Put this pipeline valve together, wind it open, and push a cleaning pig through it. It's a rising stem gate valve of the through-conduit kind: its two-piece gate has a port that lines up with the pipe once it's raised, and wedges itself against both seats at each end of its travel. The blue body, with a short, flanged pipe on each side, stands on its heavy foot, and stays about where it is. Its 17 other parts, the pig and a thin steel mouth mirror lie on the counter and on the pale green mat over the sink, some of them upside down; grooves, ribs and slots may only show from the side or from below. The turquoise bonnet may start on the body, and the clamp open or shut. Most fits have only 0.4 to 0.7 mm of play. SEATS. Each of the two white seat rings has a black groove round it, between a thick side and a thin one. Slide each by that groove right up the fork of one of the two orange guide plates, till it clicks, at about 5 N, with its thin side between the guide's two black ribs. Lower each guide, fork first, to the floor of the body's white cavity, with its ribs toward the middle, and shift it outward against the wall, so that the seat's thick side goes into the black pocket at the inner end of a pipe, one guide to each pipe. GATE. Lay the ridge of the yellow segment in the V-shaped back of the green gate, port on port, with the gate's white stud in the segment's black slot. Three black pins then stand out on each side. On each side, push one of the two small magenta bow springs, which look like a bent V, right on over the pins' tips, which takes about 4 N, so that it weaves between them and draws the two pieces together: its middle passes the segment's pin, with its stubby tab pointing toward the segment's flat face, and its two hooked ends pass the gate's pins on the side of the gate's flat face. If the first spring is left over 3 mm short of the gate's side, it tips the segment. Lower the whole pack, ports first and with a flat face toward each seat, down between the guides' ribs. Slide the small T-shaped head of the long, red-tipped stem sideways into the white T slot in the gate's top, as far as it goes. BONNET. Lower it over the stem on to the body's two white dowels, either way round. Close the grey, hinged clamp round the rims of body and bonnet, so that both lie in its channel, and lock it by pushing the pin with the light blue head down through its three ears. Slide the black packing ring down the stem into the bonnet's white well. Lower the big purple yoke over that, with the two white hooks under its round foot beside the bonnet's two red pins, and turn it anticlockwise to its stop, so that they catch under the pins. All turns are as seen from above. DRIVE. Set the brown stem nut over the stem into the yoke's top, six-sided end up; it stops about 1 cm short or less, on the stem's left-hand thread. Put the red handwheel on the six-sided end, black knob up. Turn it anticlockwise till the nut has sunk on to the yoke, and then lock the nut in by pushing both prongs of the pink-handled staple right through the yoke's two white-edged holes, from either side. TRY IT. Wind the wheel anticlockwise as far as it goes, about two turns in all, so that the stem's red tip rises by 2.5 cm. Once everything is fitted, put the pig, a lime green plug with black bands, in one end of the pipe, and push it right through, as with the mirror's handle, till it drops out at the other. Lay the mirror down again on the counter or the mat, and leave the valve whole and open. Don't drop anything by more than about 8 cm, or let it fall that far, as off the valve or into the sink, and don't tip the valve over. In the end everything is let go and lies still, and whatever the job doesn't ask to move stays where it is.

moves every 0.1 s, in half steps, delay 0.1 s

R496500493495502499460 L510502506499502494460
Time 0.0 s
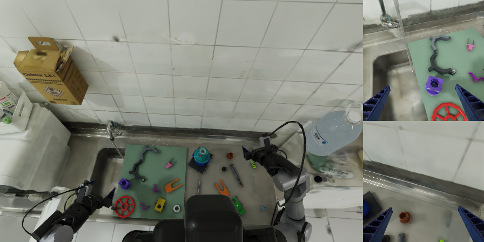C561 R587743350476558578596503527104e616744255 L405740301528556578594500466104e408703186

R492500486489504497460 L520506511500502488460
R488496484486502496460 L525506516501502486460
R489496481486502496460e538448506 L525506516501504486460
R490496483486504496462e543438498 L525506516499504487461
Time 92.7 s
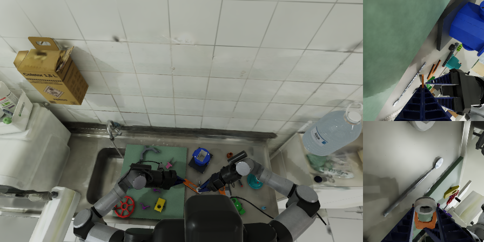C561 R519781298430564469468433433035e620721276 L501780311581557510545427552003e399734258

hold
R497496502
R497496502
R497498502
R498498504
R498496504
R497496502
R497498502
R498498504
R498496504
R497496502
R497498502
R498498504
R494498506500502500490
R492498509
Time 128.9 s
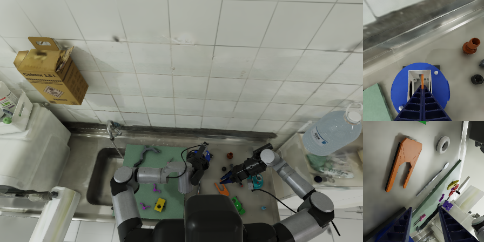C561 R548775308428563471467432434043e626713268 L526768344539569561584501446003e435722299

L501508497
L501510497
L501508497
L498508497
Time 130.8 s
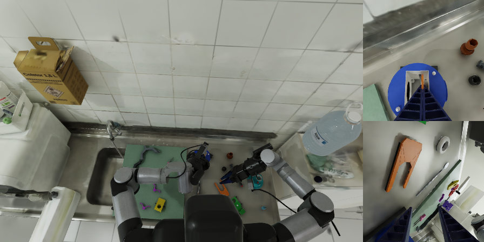C561 R548775308428563471467432434043e626713268 L527768344541569560584498446003e435723299

L508498493
L510498494
L509496495
L509496495
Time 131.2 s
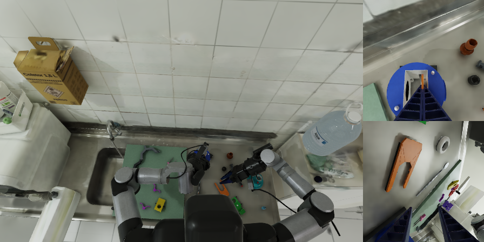C561 R548775308428563471467432434043e626713268 L527768343540569560584498446003e436723299

L507498496
L507498496
L509496495
L507496496
L507498496
L507498496
L507498496
L507498496
L507498496
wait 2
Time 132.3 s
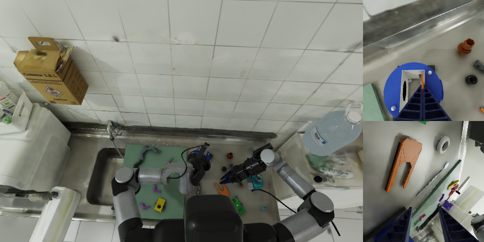C561 R548775308428563471467432434043e626713268 L528768343541569560584498445003e436724299

L500498500502500503498
hold
hold
hold
hold
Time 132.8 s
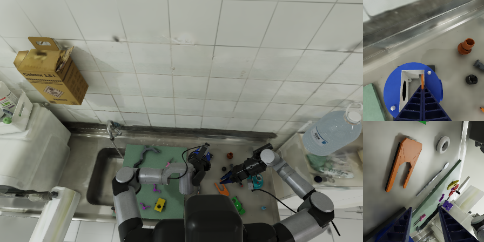C561 R548775308428563471467432434043e626713268 L529768343540569560584499445003e437723299

hold
L500500500501500502514
L500500500501500502507
hold
L496504500
L497504499
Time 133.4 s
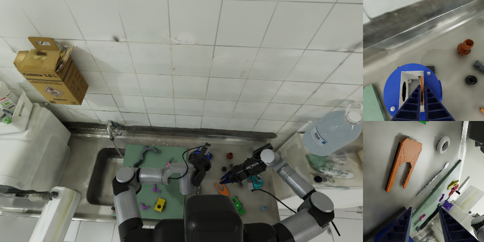C561 R548775308428563471467432434043e626713269 L529767343540569561584499445009e437723300

L497504499
hold
R491504492490498494515 L495494496
R482508485478494485515 L491486492
R481506488484492488508 L493486492
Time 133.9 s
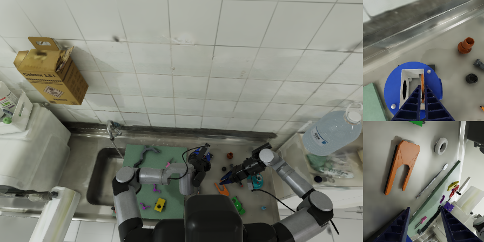C561 R546776306432564465465429439056e625714271 L528767342540569560584500445009e437723300

R489504493489494488500 L492484491
R494506490487496485500 L489480485
R490504490487494485500 L489474485
R493504492491496489500 L494480490
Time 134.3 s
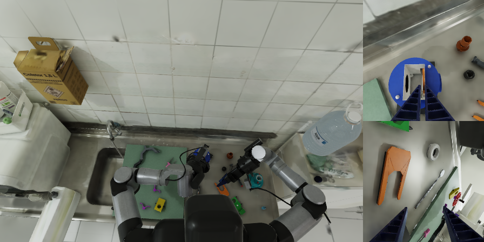C561 R544776304439566456460427445057e621714277 L526764339540569560584500445009e435722299

R494504494495498491500 L495478496
R496504493494498490500 L494474497
R496502493494496490500 L495466499
R497504495494496490500 L495466499
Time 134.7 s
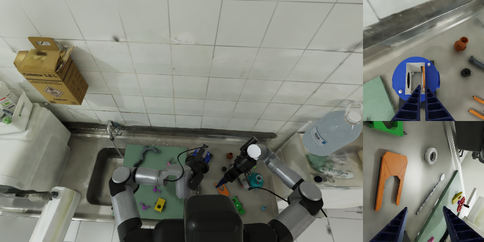C561 R543777303445568452455427448057e619714280 L525759337540569560584500445009e435720300

R497504495494498490500 L493466500
R497504495496498489500 L493468500
R498502497498498492500 L496478500
R497502495498496492500 L491486508498500501500
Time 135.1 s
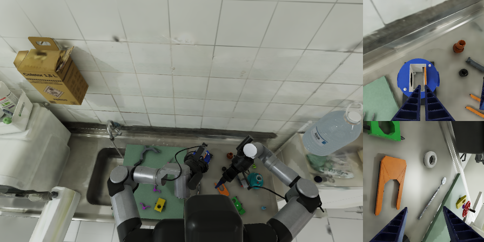C561 R543777302450570450451429450057e617714283 L523754337540569560584500445009e433717300

R499504494497496490500 L483488514494500501500
R499504494496498489500 L479484524494500501500
R500504493496498489500 L479484524494500501500
R499504494496496489500 L479486524494500501500
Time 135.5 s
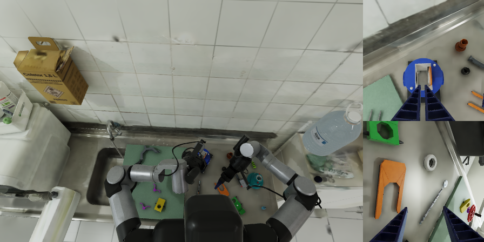C561 R543778301456572447446431451057e615713285 L520752340539573556583498444009e431715300

R500504496496498489500 L481486523494500501500
R501504497498498489500 L482498522496500500500
R501504497498498489500 L487510521496500500500
R500502496498498489500 L485520518494500501500
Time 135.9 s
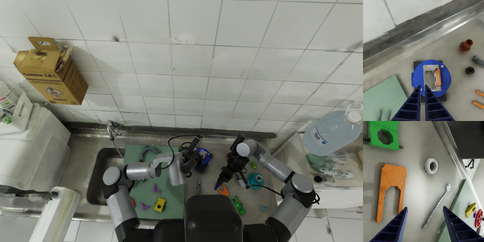C561 R543779300462574445441435452057e613713287 L516752344539576553582497443009e429714299

R501502497498498489500 L486520520494500501500
R501504497498498489500 L486520520
R501504497498498489500 L486520520494500501500
R502504496499498491500 L485520518494500501500
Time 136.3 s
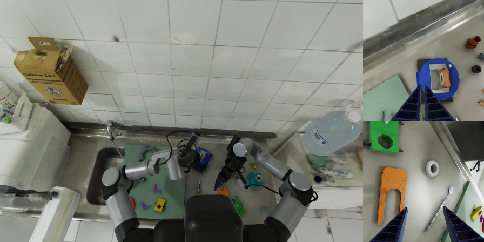C561 R544780299469576443437439453057e611712289 L514756347538578549582496442009e428715298

R501502497500500493500 L488514516
R501502497499500491500 L491516512496500500500
R502502499501498490500 L492520514
R502504496501498490500 L490524515497500502500
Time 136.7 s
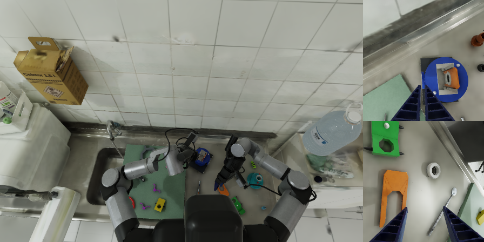C561 R544780299473578443433443453057e610711290 L512760350538579547582495442009e427717298

R502504496500500488500 L492526514497500502500
R502504496498500489500 L494528513494500501500
R503502498499498491500 L494528513494500501500
R503504498500498488500e488484511 L494526513
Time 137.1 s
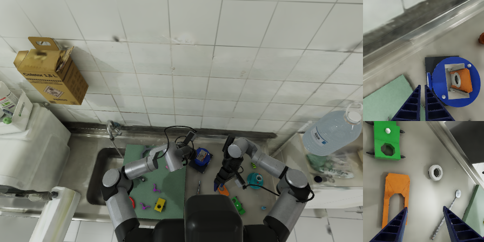C561 R545781298479579443429447453057e608710292 L510765353537581545581495442009e427718297

R502502499500498493500e492482509 L495518507
R500500500501500495500 L496518505497500499500
R504502500501500490500 L497524506497502499500
R504504500503500489500 L495530507
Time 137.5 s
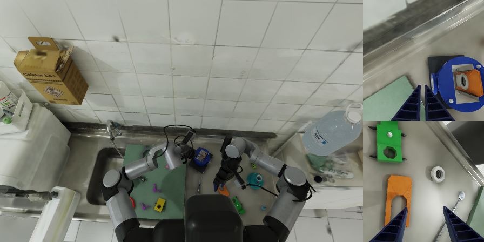C561 R545781298484581444426452453057e607708293 L509769354538582543581494441009e427720297

R503504498501500490500 L495530507497500502500
R503504498501500490500 L496528509
R504502500503500489500 L496528509
R504502500501498490500 L495528507497500499500
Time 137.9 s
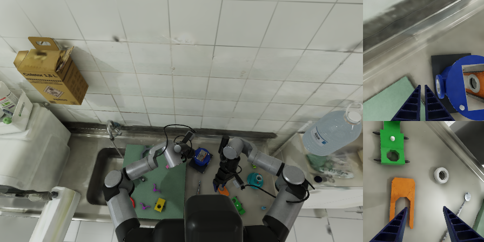C561 R546782298489583445422459453057e605707294 L508774356537583542581494441009e428723296

R502502499500498493500 L498518504
R503504501502500492500e489484509 L499516503
R504502500503500489500e489480509 L501518502
R504500500503500489500 L498522501
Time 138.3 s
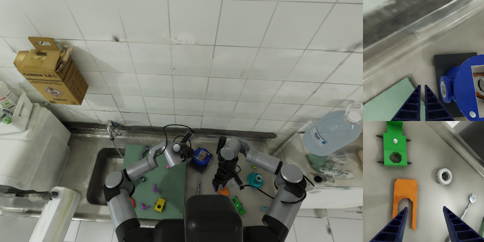C561 R547782298495584445420464453057e603705296 L508778357537583541581493441009e428724296

R504502500501500490500 L498518501
R504504500502500492500 L498516501
R504504502502500492500 L499516503
R503502501502500492500 L501514502
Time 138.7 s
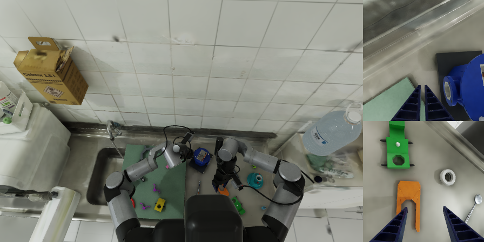C561 R548782298500584446417470453057e602704297 L508781357537583541581493441009e428726295

R503502501503500494500 L500512500
R504500500e493484504 L500510500
R505502501502500492500e490480506 L500508500
R508502502504502486500
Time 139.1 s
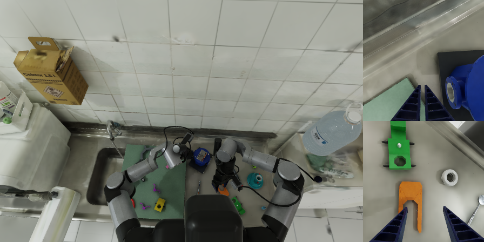C561 R549783298503585448416474453057e601702298 L508783357537583541581493441009e428727295

R505502501505502485500
R508502502506500487500
R507502500505500488500
R507502500503500489500
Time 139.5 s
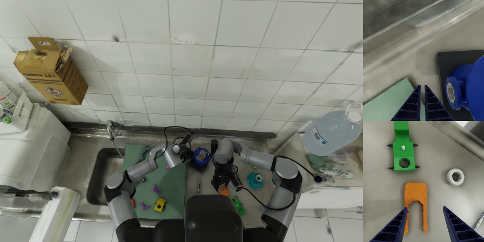C561 R550783299511586451413484454057e598700299 L508783357537583541581493441009e428727295

R505502501504500491500
R506502503506500490500
R508502502506500490500
R505502501505500488500e483482507
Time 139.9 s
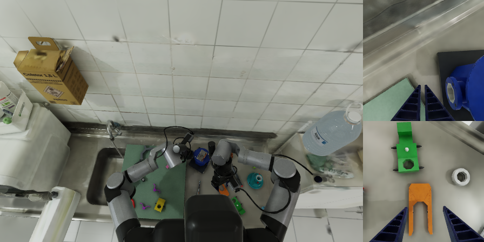C561 R552783299516587453412492454057e596699300 L508783357537583541581493441009e428727295

R506502503505500488500e482480508
R506500503506502490500
R505502501503502494500
hold
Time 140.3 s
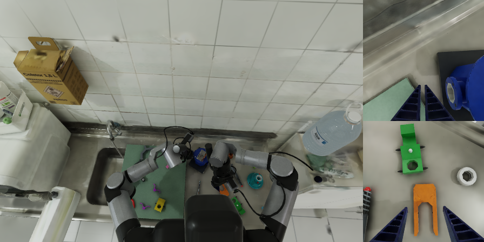C561 R553784300522587455411499455057e594697301 L508783357537583541581493441009e428727295

hold
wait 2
R501512495
R503522489
R503524485
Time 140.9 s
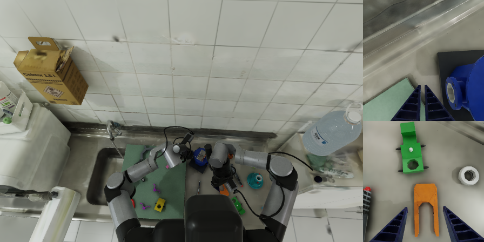C561 R553786299522587456411500455057e594697301 L508783357537583541581493441009e428727295

R505520488
R504516491
R502512492
R502512492
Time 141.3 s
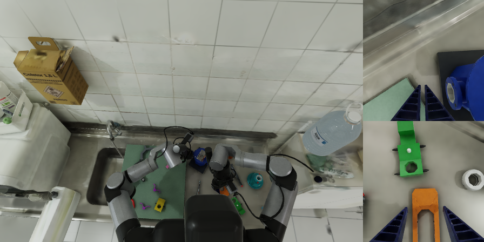C561 R554789297522587456411500455057e595699301 L508783357537583541581493441009e428727295

R501508495
R501508495
R501510495
R503510494
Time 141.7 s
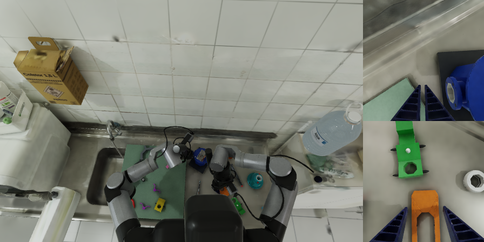C561 R554791296522587456411500455057e595700301 L508783357537583541581493441009e428727295

R502506496
hold
R501502497500500500460
R501502497500500500460
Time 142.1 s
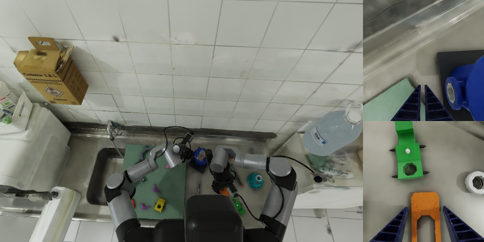C561 R555792296522587456411500455044e595700301 L508783357537583541581493441009e428727295

R501500497500500500460
R500500500500500500460
R500500500500500500460
R500500500500500500460
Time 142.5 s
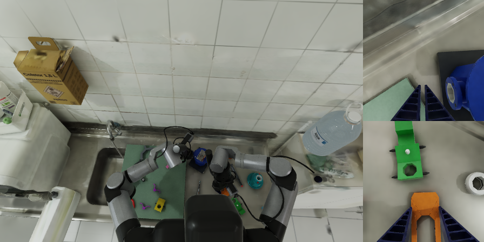C561 R555792296522587456411500455043e596700300 L508783357537583541581493441009e428727295

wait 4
R498488501
R499476503
R499460505502504503490
R498452508501508506490
R498454517499518514490
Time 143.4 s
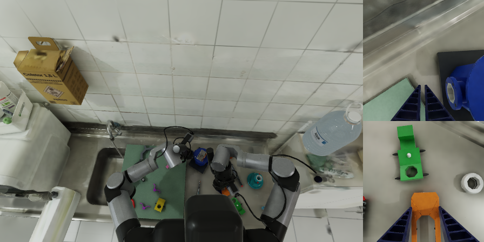C561 R555785296519587455409498458043e599697299 L508783357537583541581493441009e428727295

R498460524496528521490
R502466531497534523490
R501470534497532523490
R502474536496532521490
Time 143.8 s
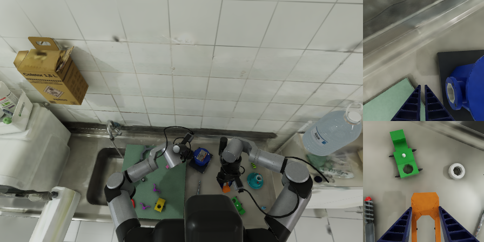C561 R555778302496587451404483478043e607694293 L508783357537583541581493441009e428727295

R500478537498532520490
R501480538499532522490
R502482540497532523490
R505486541496534521490
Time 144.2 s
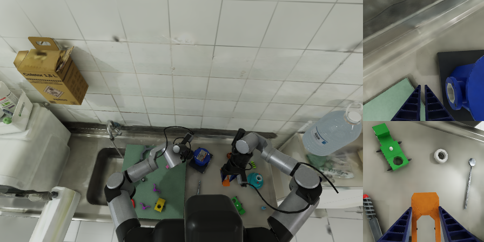C561 R555774309471583453405468500043e613695288 L508783357537583541581493441009e428727295

R503488542496532521490
R503490542497532523490
R503490542497532523490
R505492541496532521490
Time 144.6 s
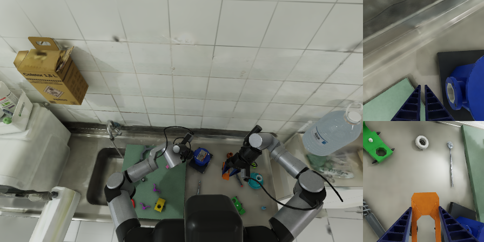C561 R556772317448575460414454523043e617697285 L508783357537583541581493441009e428727295

R504492539498532520490
R506494538498532520490
R505492536498530520490
R504496523498520513490
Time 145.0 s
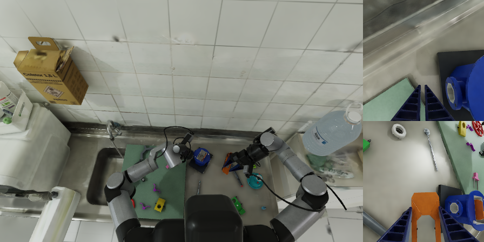C561 R556771325430566472429443542043e620700281 L508783357537583541581493441009e428727295

R502494520498516513490
R499492522499518514490
R502496520498518513490
R503494512500512507490
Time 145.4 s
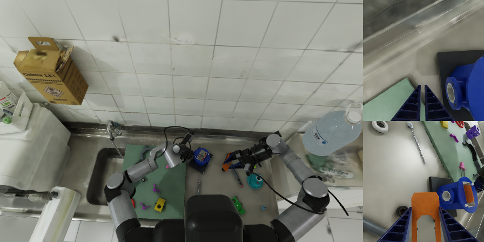C561 R557770329422559480440438551043e621702279 L508783357537583541581493441009e428727295

R503494512500512507490
R498492513499512510490e508512486
R500494512499512510490
R501492513499514510490
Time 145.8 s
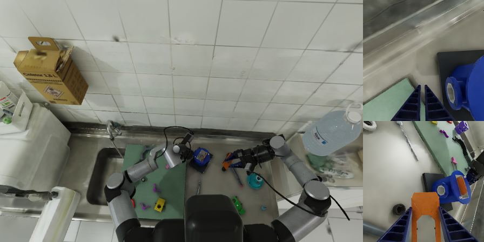C561 R557769331417554486448435556043e623704277 L508783357537583541581493441009e428727295

R500492512499512510490
R499496505500506504490
R499496503
R498496501
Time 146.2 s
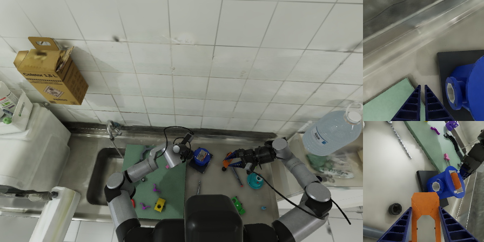C561 R557769332415551490454434559043e624705275 L508783357537583541581493441009e428727295

R499496503
R498496501
hold
hold
hold
